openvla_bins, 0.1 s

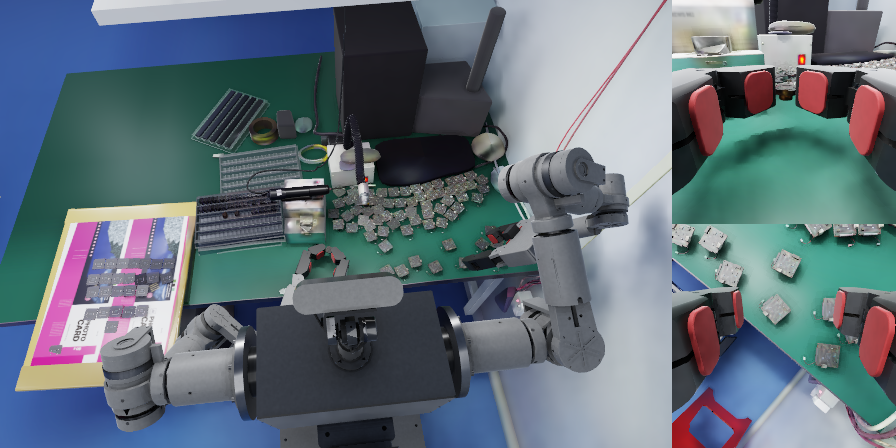R 459 82 1294, -28 19 94, 71 -62 34, 106. L -23 80 1371, 25 -81 53, 97 24 -9, 3. Camera 1284, -2 -50 -87

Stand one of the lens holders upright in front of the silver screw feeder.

128 128 128 128 128 128 254 128 129 132 128 128 128 0
